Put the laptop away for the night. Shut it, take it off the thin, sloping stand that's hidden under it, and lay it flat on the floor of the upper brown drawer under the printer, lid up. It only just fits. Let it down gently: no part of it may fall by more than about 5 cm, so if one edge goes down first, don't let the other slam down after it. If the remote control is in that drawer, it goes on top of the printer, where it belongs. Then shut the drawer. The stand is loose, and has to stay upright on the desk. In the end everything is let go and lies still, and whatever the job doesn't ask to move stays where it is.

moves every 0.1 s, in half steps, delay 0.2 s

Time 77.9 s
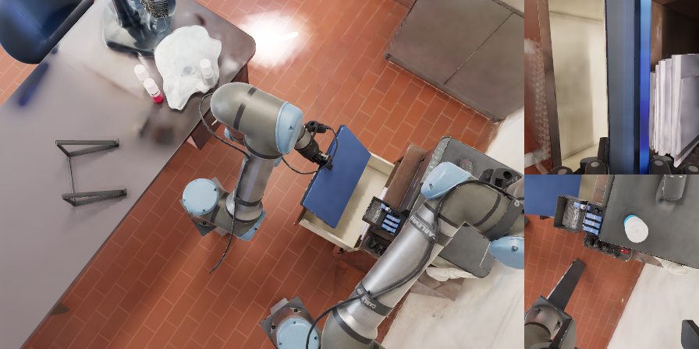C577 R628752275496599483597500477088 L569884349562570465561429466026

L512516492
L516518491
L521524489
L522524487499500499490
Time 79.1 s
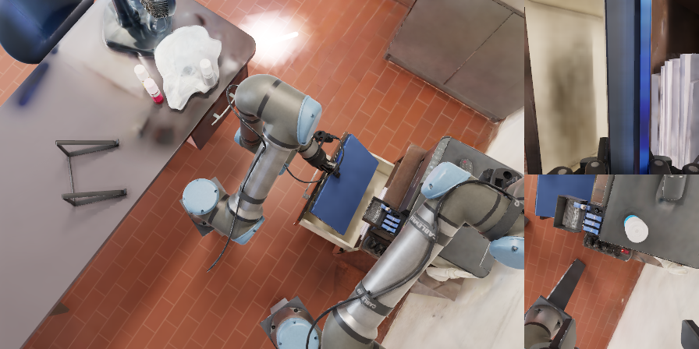C577 R628752275496599483597500477088 L578896344564568464559427467026

L522522487
L522522487
L525522487500500497490
L522522487
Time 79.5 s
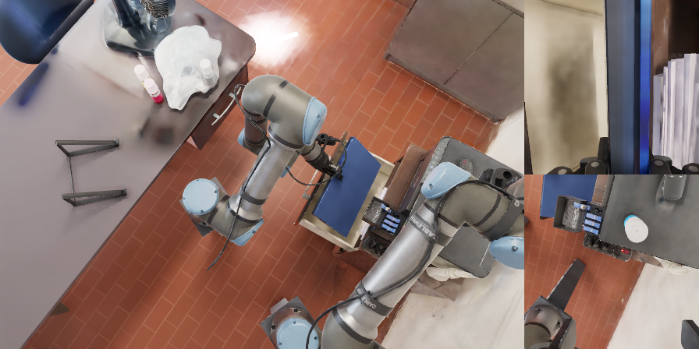C577 R628752275496599483597500477088 L582900342564567463559426467026

L522522487
L515514492
L515514492
L518516492
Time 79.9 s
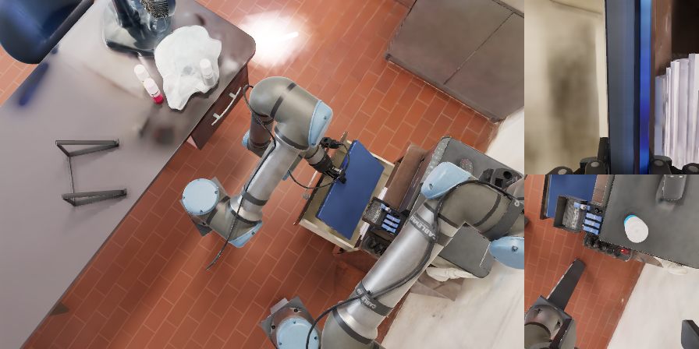C577 R628752275496599483597500477088 L586903340565566463558425467026

L522522487
L523522486499500499490
L523520486
L525520487
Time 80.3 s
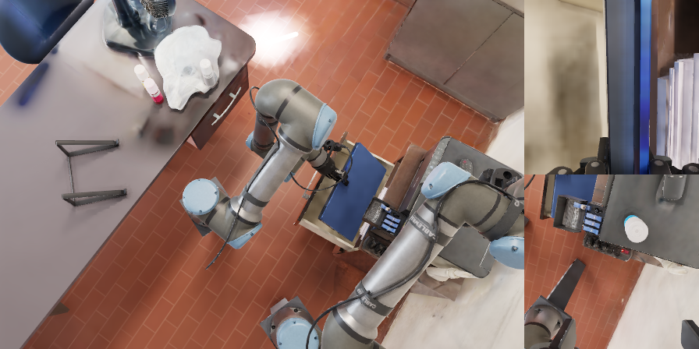C577 R628752275496599483597500477088 L589907338565566463558425468026

L523520489
L523522489
L515514492
L516514491
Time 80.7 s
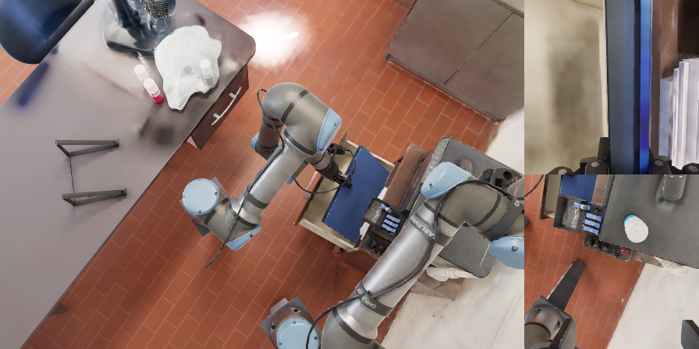C577 R628752275496599483597500477088 L593910335565566463558425468026

L518516492
L525522487500500497490
L523520489
L523520486
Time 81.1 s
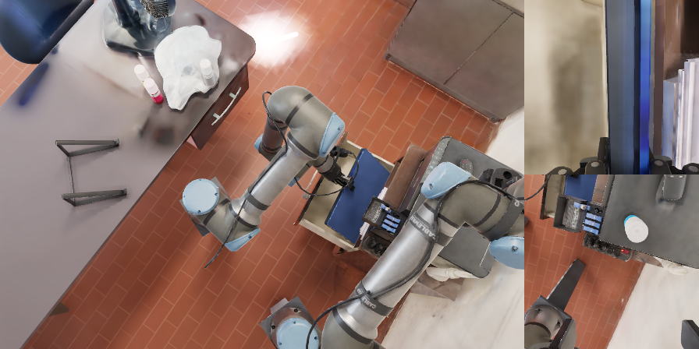C577 R628752275496599483597500477088 L596913334566566463557425468026

L523518486
L522520487
L522518490
L517514493
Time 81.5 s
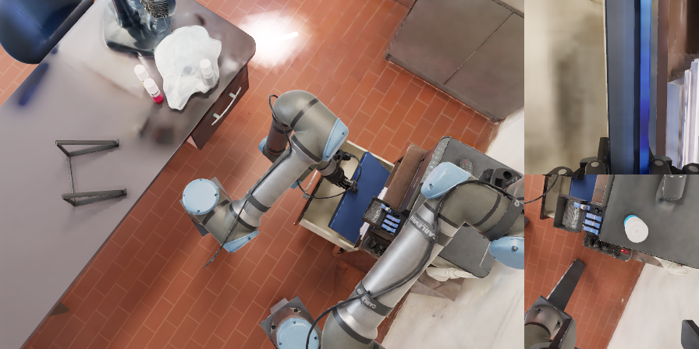C577 R628752275496599483597500477088 L600917331566565462557424468026

L514514494
L511516494
L514518494
L512516495
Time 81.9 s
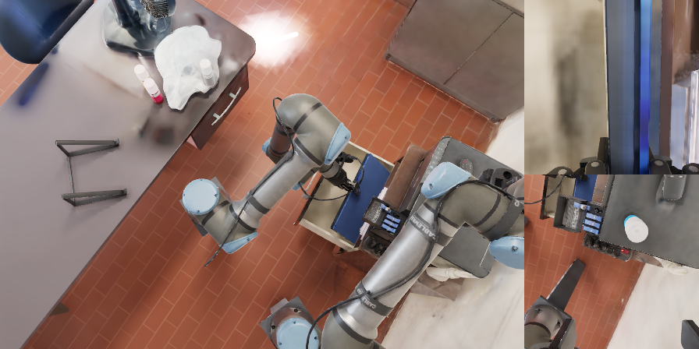C577 R628752275496599483597500477088 L603920330566565462557424468026

L511514497
L508512497
L508512497
L508510497
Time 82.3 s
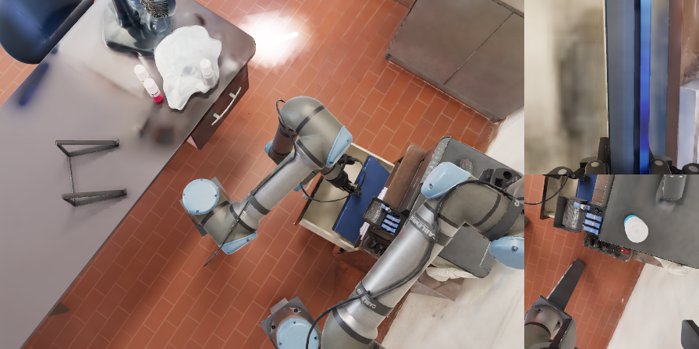C577 R628752275496599483597500477088 L605923329566565462557424468026

L508510497
L507508498
L507506498
L506504500
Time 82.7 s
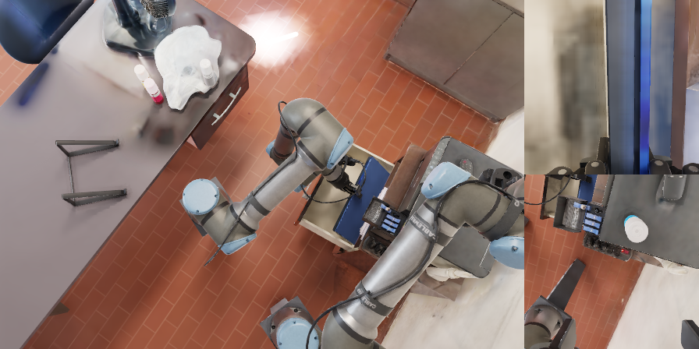C577 R628752275496599483597500477088 L606925328566565462557424468026

L503504500
L501504501
L500506500
L500506500
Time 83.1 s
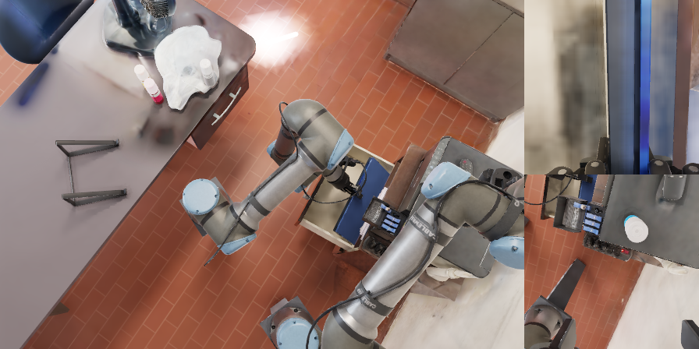C577 R628752275496599483597500477088 L606925328566565462557424468026

L500506500
L500506500
L500508500
L500508500
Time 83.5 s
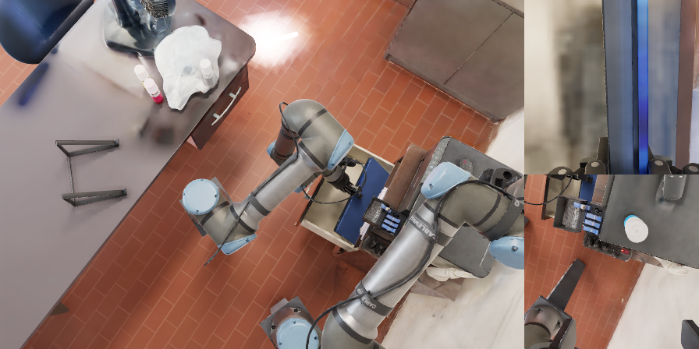C577 R628752275496599483597500477088 L606926328566565463557424468026

L500508500
L499508501
L499508501
L499508501
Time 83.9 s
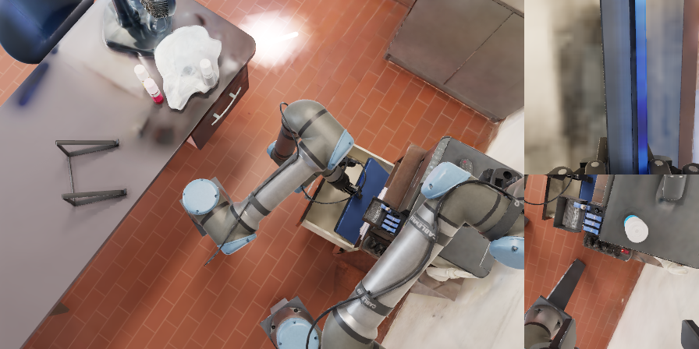C577 R628752275496599483597500477088 L606927328566565462556424468026

L499508501
L499508501
L499506501
L499504501
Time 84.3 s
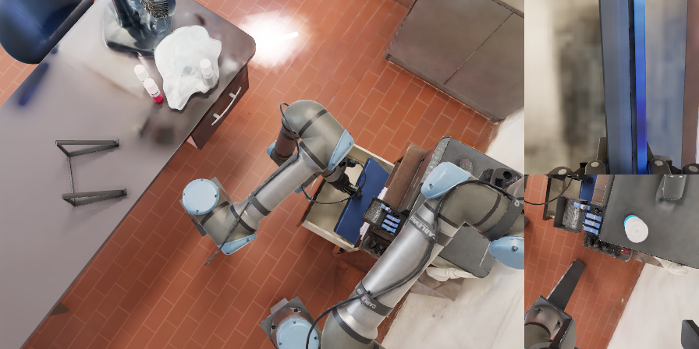C577 R628752275496599483597500477088 L606928328566565462556424468026

hold
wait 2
L500502500500500500514
L500500500499500499511
L499502501499500499523
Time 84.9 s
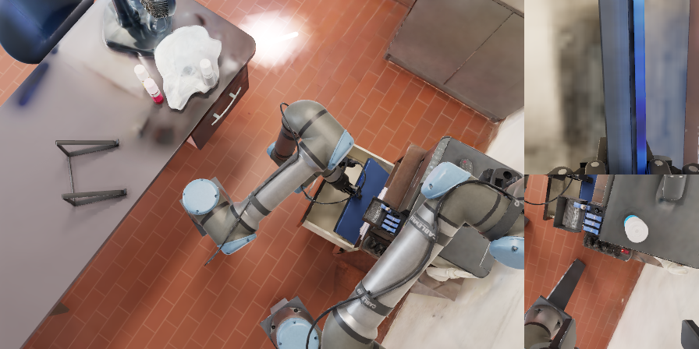C577 R628752275496599483597500477088 L606928328566565462556424468026

L499504501500500500518
L499506501500500500523
L500508500500500500513
L501508499500500500522
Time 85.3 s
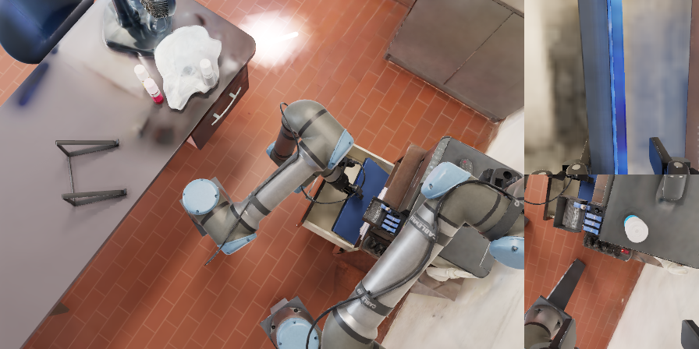C577 R628752275496599483597500477088 L606929328566565462556424468050

L501510501501500501511
L497518503501500501510
L492524503
L492520503
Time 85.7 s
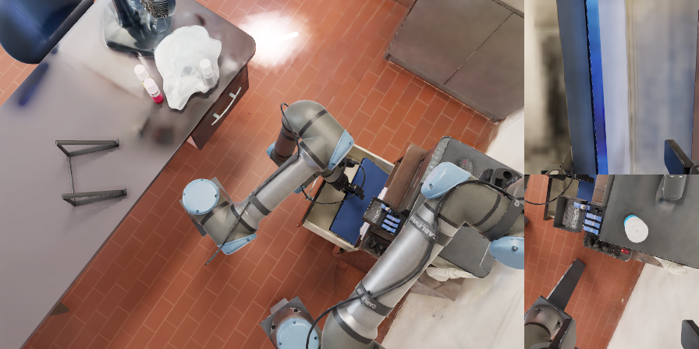C577 R628752275496599483597500477088 L606931328566565463557424468072

L495520503503500505500
L496522502506500511500
L495530503509500516500
L493528502508500518500
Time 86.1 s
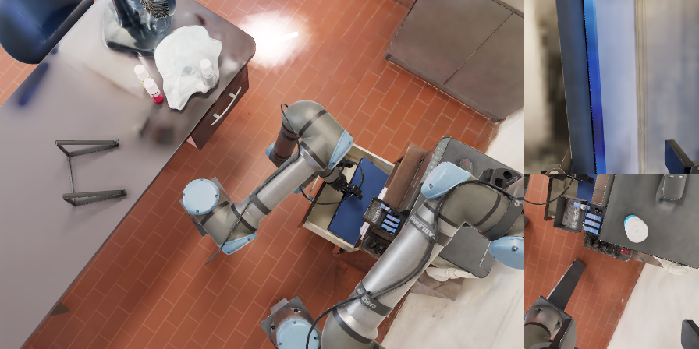C577 R628752275496599483597500477088 L605935329564568464559426466072

L494528500508500518500
L494528500507500517500
L497528500508500515500
L496528502506500514500
